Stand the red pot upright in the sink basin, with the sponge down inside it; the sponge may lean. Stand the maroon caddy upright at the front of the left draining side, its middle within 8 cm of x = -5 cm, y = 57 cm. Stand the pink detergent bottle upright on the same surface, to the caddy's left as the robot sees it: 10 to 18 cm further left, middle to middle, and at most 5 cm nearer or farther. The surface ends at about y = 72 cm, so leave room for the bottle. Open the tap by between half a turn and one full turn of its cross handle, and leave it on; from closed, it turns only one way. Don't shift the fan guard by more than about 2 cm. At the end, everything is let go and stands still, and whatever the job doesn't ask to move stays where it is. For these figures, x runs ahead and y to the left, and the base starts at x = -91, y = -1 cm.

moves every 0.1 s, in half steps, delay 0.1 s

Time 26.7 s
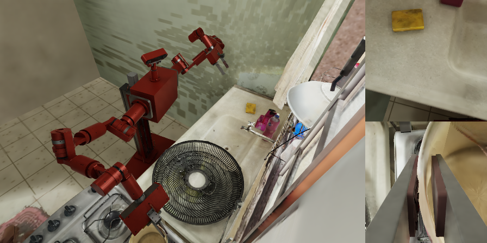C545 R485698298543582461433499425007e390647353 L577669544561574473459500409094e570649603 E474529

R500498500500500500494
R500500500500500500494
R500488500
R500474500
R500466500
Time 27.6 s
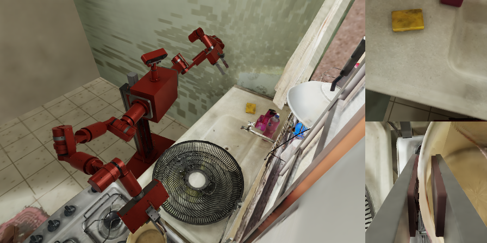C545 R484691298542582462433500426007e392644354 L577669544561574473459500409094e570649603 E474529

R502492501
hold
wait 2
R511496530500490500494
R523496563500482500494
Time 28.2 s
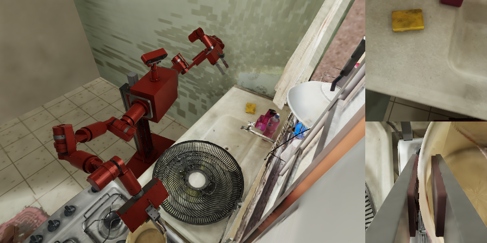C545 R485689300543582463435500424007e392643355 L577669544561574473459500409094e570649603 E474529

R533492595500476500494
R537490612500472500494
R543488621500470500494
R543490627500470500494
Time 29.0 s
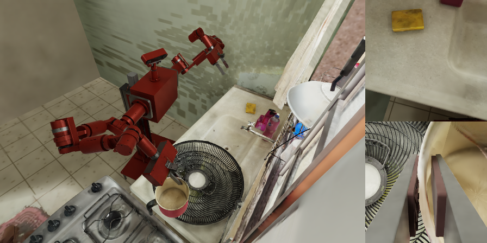C545 R501687347554582483470500405007e395638357 L577669544561574473459500409094e570649602 E474529

R546506626500468500494
R549512626500468500494
R549518626500468500494
R549520626500468500494
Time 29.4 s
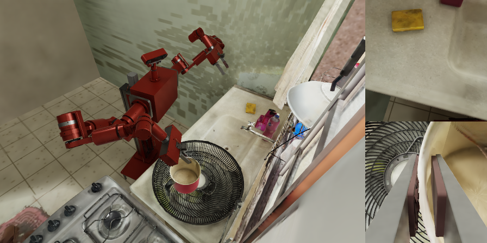C545 R512689378557582498496500400007e405632360 L577669544561574473459500409094e570649602 E474529

R549522626499466502494
R549522626499466502494
R549522626500468500494
R549522626500468500494
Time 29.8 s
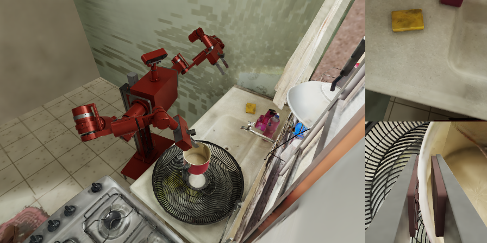C545 R521693401556582510517500401007e419627363 L577669544561574473459500409094e571649602 E474529

R547522625500468500494
R549524626500468500494
R549524626500466500494
R547522628500466500494
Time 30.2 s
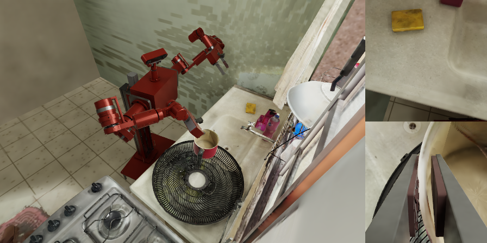C545 R533698431552582524543500410007e441625371 L577669544561574473459500409094e571649602 E474529

R547524625500470500494
R548526620500474500494
R550532612499480502494
R554536604499486502494
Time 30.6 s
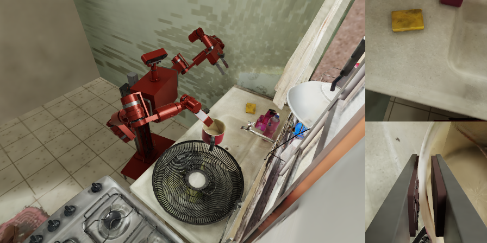C545 R544704456546582533559501419007e462628383 L577669544561574473459500409094e570649602 E474529

R556540596500492500494
R558542590
R557548578
R555552569
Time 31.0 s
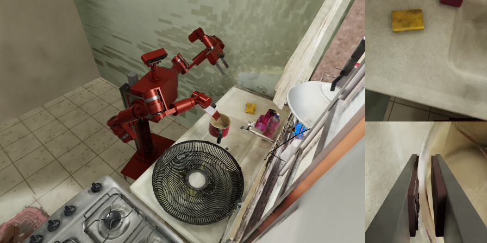C545 R556713474545582535561501421007e477635397 L577669544561574473459500409094e570649602 E474529

R550560546
R544566529
R540576508
R538582492
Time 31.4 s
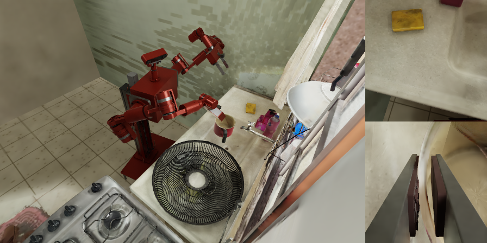C545 R566727481544582535562501421007e487645406 L577669544561574473459500409094e570649602 E474529

R533580486
R530578483
R523574485
R520568488e519562490
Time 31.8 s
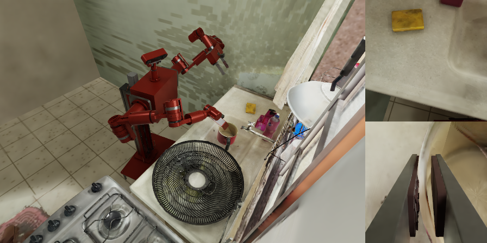C545 R572741478544582535561501421007e492656406 L577669544561574473459500409094e570649602 E474529

R515556492e516556490
R507546495
R503534497
R501524498
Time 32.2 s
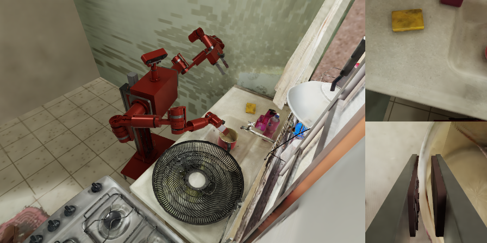C545 R574754476544582535562501421007e495666405 L577669544561574473459500409094e570649602 E474529

R500510500
hold
hold
hold
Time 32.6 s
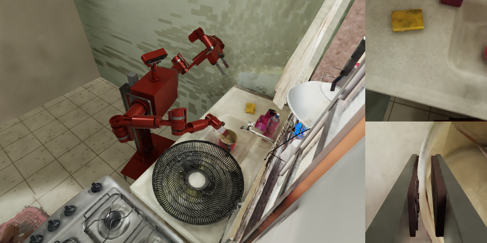C545 R574755476544582535562501421007e495667404 L577669544561574473459500409094e570649602 E474529

R502500501500498500526
R500500500500498500526
R500500500500502500515
hold
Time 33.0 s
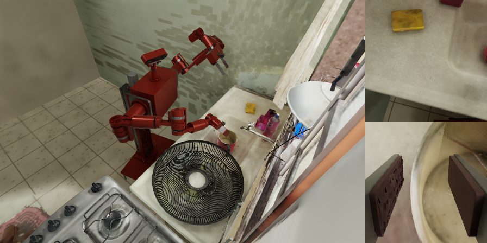C545 R575754476545582536562501421032e495667404 L577669544561574473459500409094e570649602 E474529

hold
hold
R494480495
R489460491
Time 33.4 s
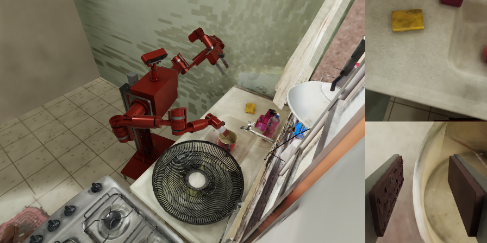C545 R574753476545582536562500422032e495665404 L577669544561574473459500409094e570649602 E474529

R489438485
R483426483
R480414481
R478406479e472448469
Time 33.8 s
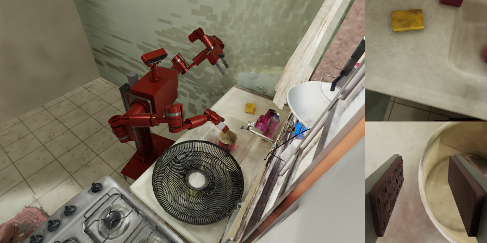C545 R571739473545582535562500422032e491656400 L577669544561574473459500409094e570649602 E474529

R477398478e466448469
R475396477
R475400477
R477406478
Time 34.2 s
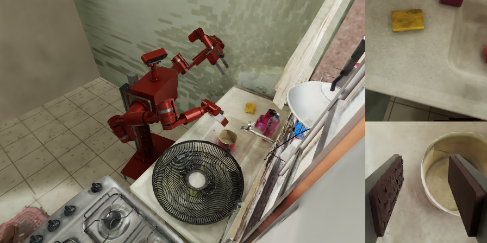C545 R565718468545582535562500421032e484645394 L577669544561574473459500409094e570649602 E474529

R481420482
R484434484
R491464492
R498488499
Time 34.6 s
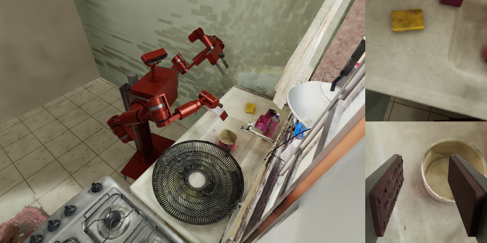C545 R562704465545582535562500421032e479639392 L577669544561574473459500409094e570649602 E474529

hold
hold
E840525
E840525
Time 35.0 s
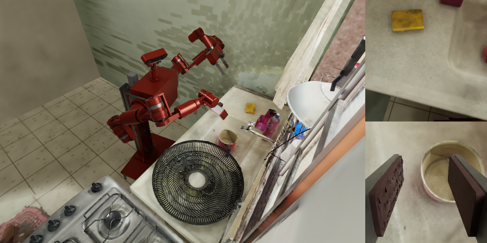C545 R562704465545582535562500421032e478638392 L577669544561574473459500409094e570649602 E480530

E797511
E727501
E655500
E584500
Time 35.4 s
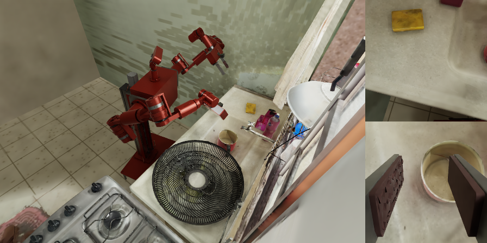C545 R562704465545582535562500421032e478638392 L577669544561574473459500409094e570649602 E529534

E524500
hold
hold
B503497495
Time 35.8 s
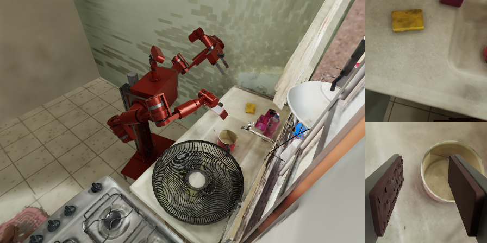C545 R562704465545582535562500421032e478638392 L577669544561574473459500409094e571649602 E542534

B505492491
B508488487
B510485485
B510484484
B510484484
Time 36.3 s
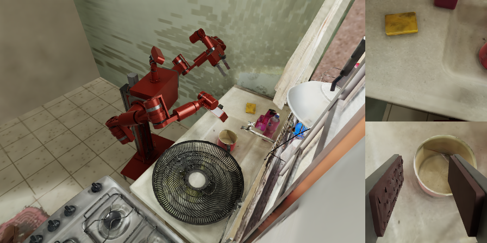C545 R562704458546582534560500420032e476638387 L579669537560574471457500410094e574649595 E542534

B510484484
B510485484
B510485484
B510485484
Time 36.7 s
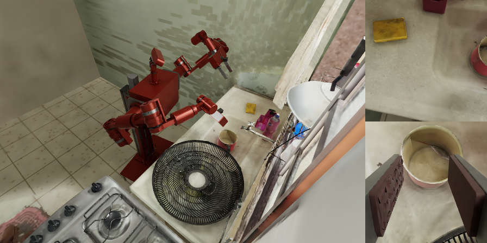C545 R561704450547582532557500418032e472638382 L580669528559574469454500411094e577649586 E542534

B510484484
B510484484
B511484484
B511484484
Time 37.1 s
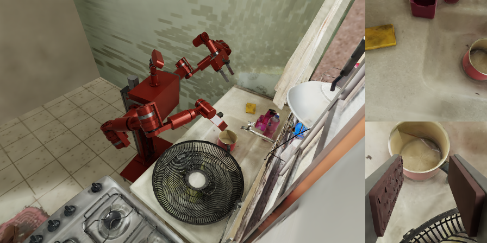C545 R559704441548582531554500416032e469638376 L582669519558574467451500413094e580649577 E542534

B511484484
B510484484
B510484484
B510484484
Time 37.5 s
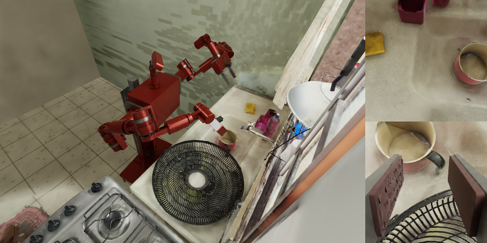C545 R558704434549582530552500415032e466638371 L583669510557574466449500414094e583649569 E542534

B510485484
B510485484
B510485484
B510484484
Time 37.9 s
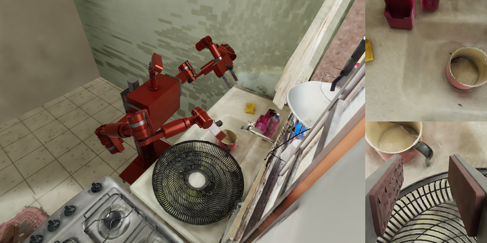C545 R556704425550582528549500413032e462638365 L583669500556574464446500416094e585649559 E542534

B510484484
B510484484
B511484484
B511484484
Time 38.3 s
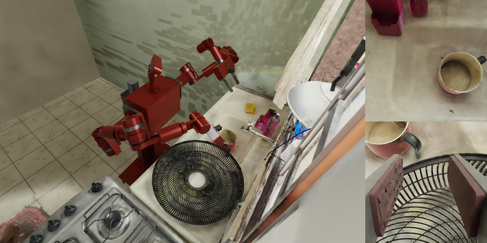C545 R554704417551582526546500411032e458638360 L584669492555574462443500418094e587649550 E542534

B511484484
B510484484
B510484484
B510485484
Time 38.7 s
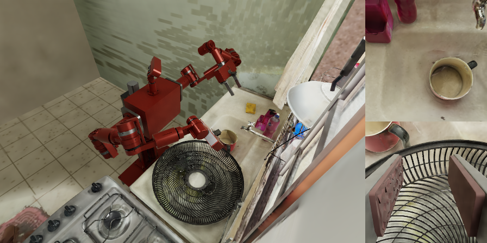C545 R552704409552582525544500410032e455638355 L584669483554574460441500419094e589649541 E542534

B510485484
B510485484
B510484484
B511484484
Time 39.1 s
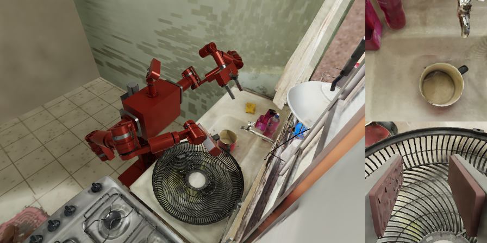C545 R550704401553582523541500409032e450638350 L584669474552574459438500421094e591649532 E542534

B511484484
B511484484
B510484484
B510484484
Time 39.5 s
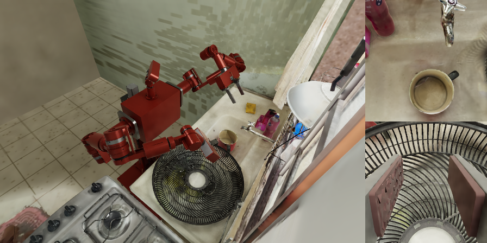C545 R546704392553582521537500407032e445638345 L583669463551574457435500424094e593649521 E542534

B510485484
B508489489
B505493493
hold
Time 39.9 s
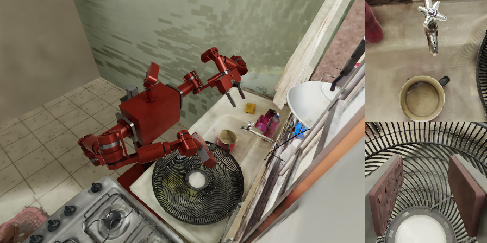C545 R544704385554582520535500406032e442638341 L582669455550574455433500425094e593649514 E542534

hold
hold
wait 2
L502502500502500502500e502502500
L502506500500500506500e506510502
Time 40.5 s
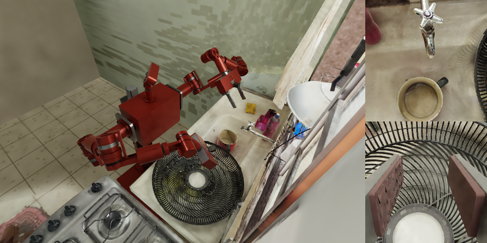C545 R543704384554582520535500406032e441638340 L582669455549575455433500426094e594649512 E542534

L502514500498500510500e510520504
L504524498496498516500e514530506
L508530498496496520500e518540508
L510536500496496524500e520550510
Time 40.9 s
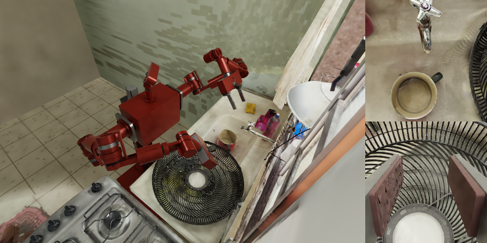C545 R543704384554582520535500406032e441638340 L583673454543578454434493425094e596654513 E542534

L510544502494494530500e522560514
L510550504494492534500e522568520
L512554508494490538500e520574526
L516560512494486540500e518582532
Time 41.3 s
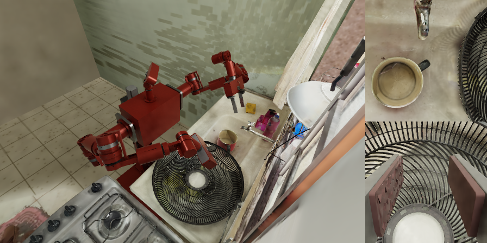C545 R543704384554582520535500406032e441638340 L585683455524585452443473422094e600669518 E542534

L518564516494482542500e512588538
L518566520494480544500e506590546
L520568526494478544500e500592554
L524572532494474544500e492592562
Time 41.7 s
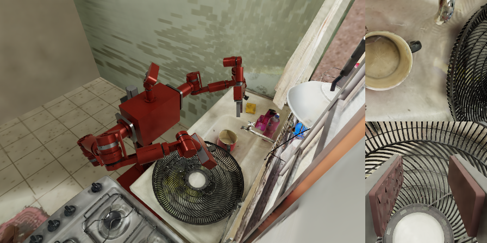C545 R543704384554582520535500406032e441638340 L588695458506587451463456418094e602685525 E542534

L526574540496470546500e484590570
L528576550498466546500e476584576
L530576558500462542500e468576584
L530576568502460540500e460564590
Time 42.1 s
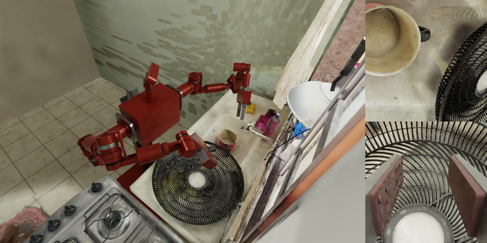C545 R543704384554582519534500406032e441638340 L594711467490584447499447415094e598703540 E542534

L532574576504458538500e452552596
L532570586506456536500e447538598
L533566596508454532500e441524600
L531562602512454528500e439508598
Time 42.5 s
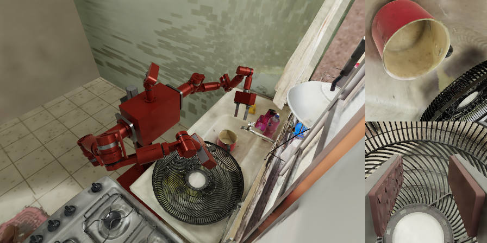C545 R543704384554582519534500406032e441638340 L602727486484582445544456421094e587713562 E542534

L529554608514454526500e439490594
L529544614518454522500e439472590
L527536618520456516500e442456582
L527524616522458512500e446444574
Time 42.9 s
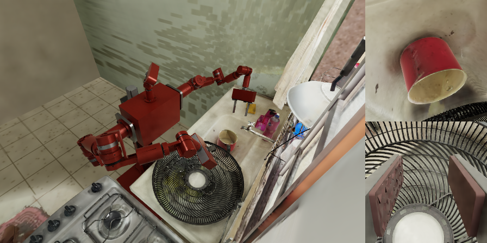C545 R543704384554582519534500406032e441638340 L607736507488586450571472435094e576710579 E542534

L525514612526460510500e454428562
L527502606526464506500e462418550
L528492598526468504500e470414536
L528484588526472502500e478408522
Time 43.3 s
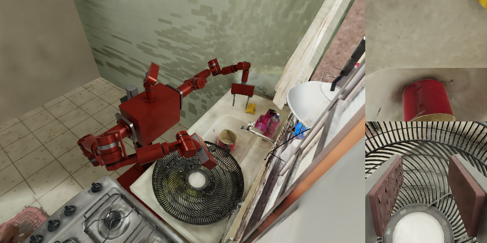C545 R543704384554582519535500406032e441638340 L613738530496593463588486454094e567695591 E542534

L528482576530476500500e492410506
L532474560528480498500e500412496
L534472546526484498500e508412484
L536474532526488496500e516416474
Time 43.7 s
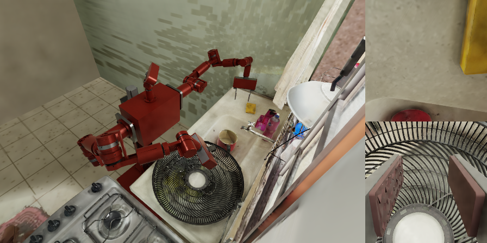C545 R544704384554582520535500406032e441638340 L621732546501599484595494469094e566674592 E542534

L536476518526492496500e522424466
L536478504524494496500e528432458
L534484492522496498500e530440452
L532490484520500498500e532450450
